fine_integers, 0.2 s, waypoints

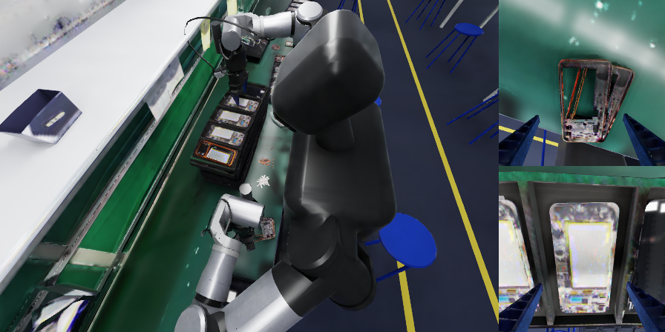R 338 -446 268, -1 -2 -100, -9 -100 2, 94. L 177 119 96, 0 -2 -100, 45 -89 1, 96. Camera 127 285 884, 12 -50 -86, -97 -23 0
33793,-44589,26789,31211,-1458,-104,9365,17705,11949,9630,30419,7207,-79,9635

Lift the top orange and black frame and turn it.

33802,-44593,26783,31210,-1459,-105,9510,17329,12011,9240,30604,6808,61,9656
